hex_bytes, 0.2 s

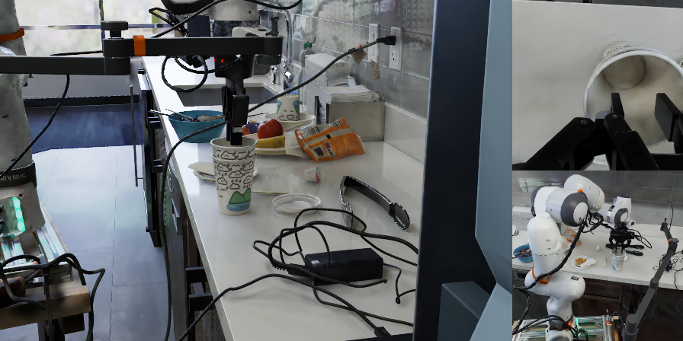R -43 275 1242, -2 100 0, -23 -1 97, 34. Camera 424, 0 26 96, 100 1 0

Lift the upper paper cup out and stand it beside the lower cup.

8028048028008008009C6
